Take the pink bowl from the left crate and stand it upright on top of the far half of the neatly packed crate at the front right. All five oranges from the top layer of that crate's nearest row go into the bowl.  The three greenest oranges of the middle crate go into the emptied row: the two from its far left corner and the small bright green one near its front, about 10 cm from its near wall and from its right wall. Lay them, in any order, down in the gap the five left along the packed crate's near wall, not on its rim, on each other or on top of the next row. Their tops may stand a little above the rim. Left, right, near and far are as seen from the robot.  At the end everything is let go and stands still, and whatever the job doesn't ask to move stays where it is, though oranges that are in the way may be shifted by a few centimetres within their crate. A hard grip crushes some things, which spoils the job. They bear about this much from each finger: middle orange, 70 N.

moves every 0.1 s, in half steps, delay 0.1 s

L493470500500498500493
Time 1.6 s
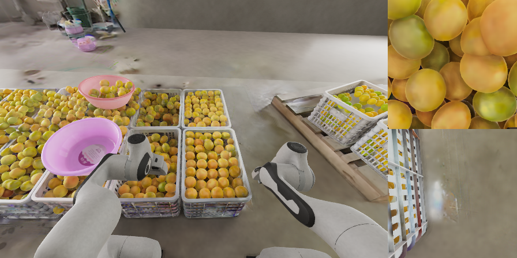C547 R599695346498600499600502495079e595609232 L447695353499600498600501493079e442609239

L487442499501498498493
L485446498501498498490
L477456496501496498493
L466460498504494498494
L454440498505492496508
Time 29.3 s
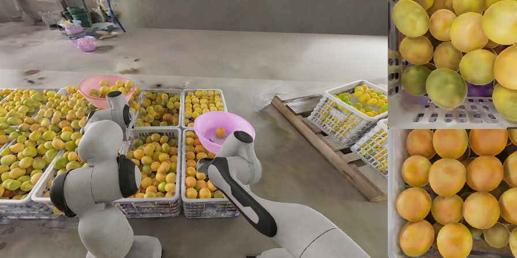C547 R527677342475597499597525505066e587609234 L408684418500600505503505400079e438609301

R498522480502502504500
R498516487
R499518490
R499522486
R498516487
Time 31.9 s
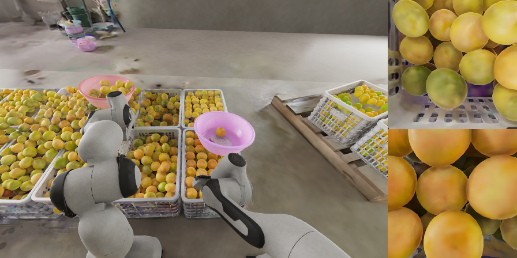C547 R523697335472596501596528503066e587609234 L408684418500600505503505400079e438609301

R489524498
R489530498
R492524502
R492516502
R493514500
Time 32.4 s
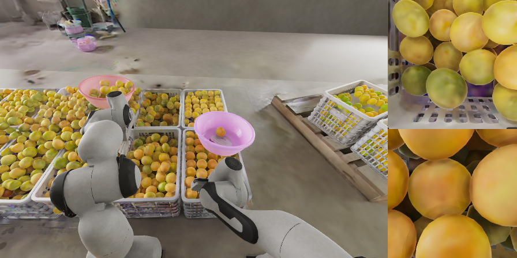C547 R521703336472596501596528503066e586607239 L408684418500600505503505400079e438609301

R494514499
R496516500
R495514501
R495510501499498502495
R496506500499498502495
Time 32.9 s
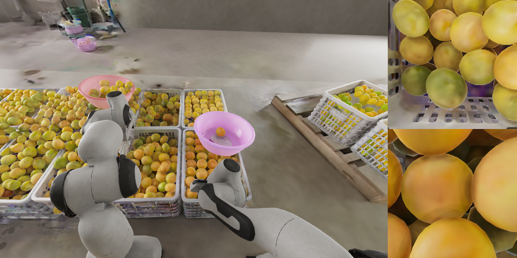C547 R520706336472596501596528504065e586606242 L408684418500600505503505400079e438609301

R496502500500500500493
R500504500500500500493
R500504500500500500495
R501504498500500500493
R501504498500500500493
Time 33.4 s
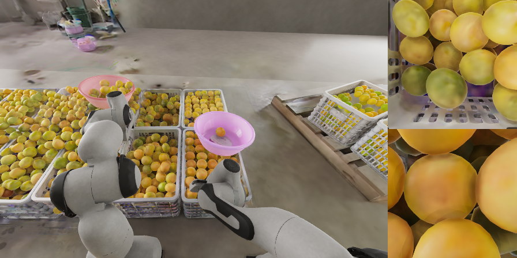C547 R519707336472596501596528504056e586606242 L408684418500600505503505400079e438609301

R501502498500500500495
R501502498498500499495
R501502498498500499506
R502470504
R502438508
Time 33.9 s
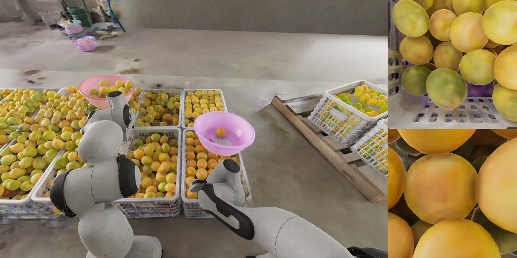C547 R520706336472596500596528504055e586606242 L408684418500600505503505400079e438609301

R511402532500500496500
R518392548501498491500
R528398563500498488500
R525398564500498488500
R524398561500498488500
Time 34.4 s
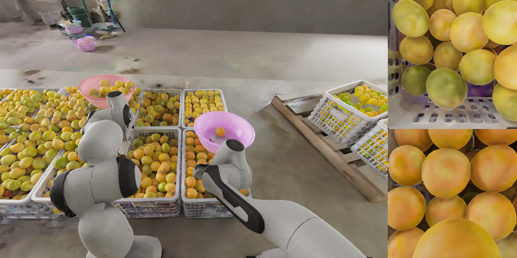C547 R525684346478597500597522505055e586607240 L408684418500600505503505400079e438609301

R524396561500498488500
R526398562500498488500
R523398563500498488500
R525402564500500488500
R529404568498500487500
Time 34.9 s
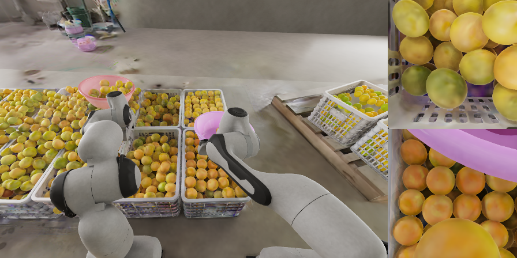C547 R532660362488599500599512507055e585605251 L408684418500600505503505400079e438609301

R528426566498498487500
R523444563500498488500
R524476558502498489500
R524494558502498489500
R525514559500498488500
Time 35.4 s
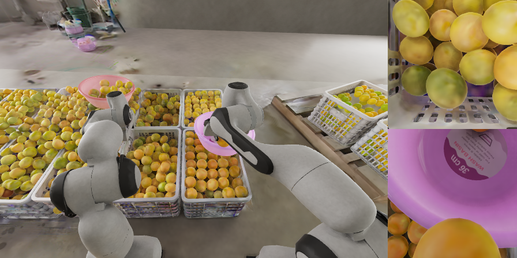C547 R540649380499600499600501508055e586604269 L408684418500600505503505400079e438609301

R524520558500498488500
R522524553502500489500
R520526552503500490500
R521530550502498489500
R520532552501498491500
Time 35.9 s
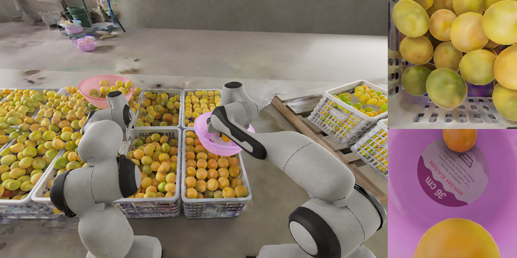C547 R546657392508600499599492510055e588605282 L408684418500600505503505400079e438609301

R520532552501500491500
R520530552501500491500
R521532550502498489500
R520530552503498490500
R520532552503500490500
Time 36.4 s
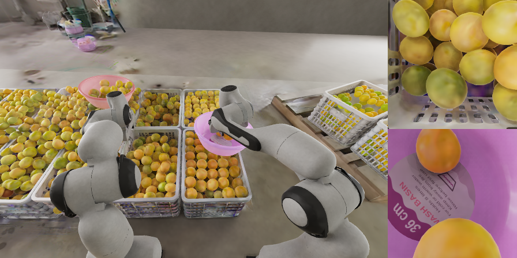C547 R552669405516599498598484512055e590610296 L408684418500600505503505400079e438609301

R520530552501500491500
R520532552501500491500
R519526546501500491500
R512512530
R508510518
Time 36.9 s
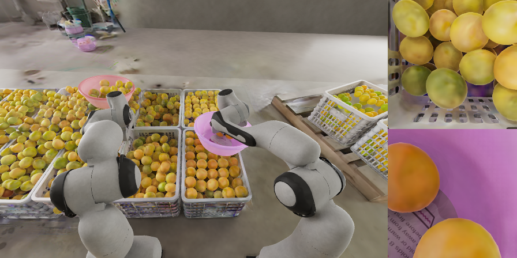C547 R557680417524597498596476513055e590615307 L408684418500600505503505400079e438609301

R508512510501500498500
R507518511
R506516510
R503500507
R502496504
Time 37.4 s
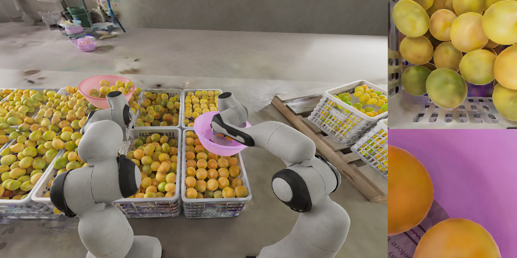C547 R559686419525597497596475513055e591618311 L408684418500600505503505400079e438609301

R501498503
R503504502
R503506502
R502502504
R501498503503500499515
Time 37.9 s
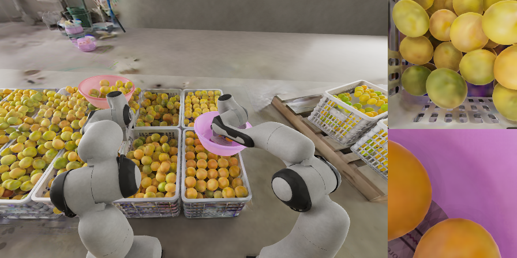C547 R559689419525597498596475513055e591618311 L408684418500600505503505400079e438609301

R501500503503500499515
R501498503503500499511
R502492504
R501490503
R501490503
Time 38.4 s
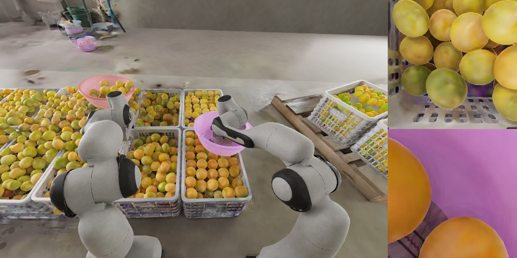C547 R560690419526597498596475514069e591618311 L408684418500600505503505400079e438609301

R501490503
R502492501
R500496500
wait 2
R494468499
R486438496
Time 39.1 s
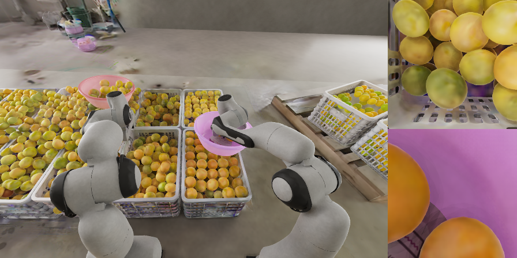C547 R560689420526597499596475513069e591617309 L408684418500600505503505400079e438609301

R470418464498502508500
R460424434495502516500
R459434417498502520500
R461436416498502520500
R463446422496502519500
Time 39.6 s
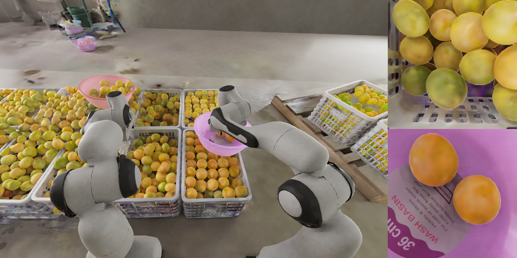C547 R551669407516599497598485512069e589611298 L408684418500600505503505400079e438609301

R466450428497502517500
R470460440498502515500
R473466444499502513500
R474472445496502514500
R473474444496502514500
